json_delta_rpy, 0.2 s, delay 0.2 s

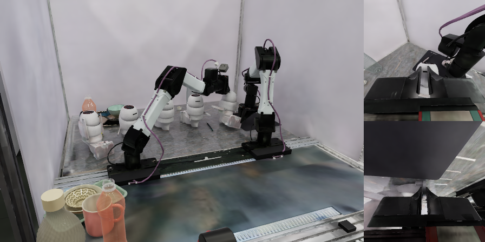R 255 -340 43, -8 15 -99, -98 -21 5, 11. L 363 -292 199, 55 -83 -5, -83 -55 1, 16. Camera -951 423 584, 88 -30 -37, -32 -95 0

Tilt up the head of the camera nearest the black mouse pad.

{"right": {"grip": 0.00}, "left": {"position": {"x": -0.2, "y": 0.4, "z": 2.0}, "rotation": {"roll": 0.3, "pitch": 0.2, "yaw": 0.0}, "grip": 0.18}}
